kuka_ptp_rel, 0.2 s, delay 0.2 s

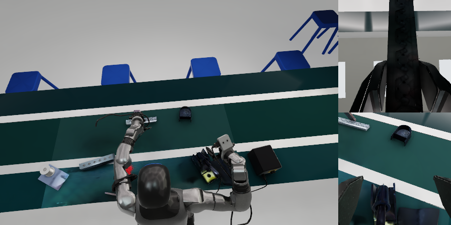R joints 12 -76 -73 -21 73 81 35, 233 -275 264, 76 32 -57, 38 -93 -2, 82. L joints -94 29 -75 60 82 -25 -21, 511 109 151, 86 5 -51, -4 100 2, 35. Camera -98 -43 1153, 51 -3 -86, -9 -100 -2

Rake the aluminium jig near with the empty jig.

L: PTP_REL {A1 0.07, A2 1.00, A3 0.42, A4 -1.91, A5 -0.67, A6 -0.49, A7 -1.26}
L: GRIP(0.0)
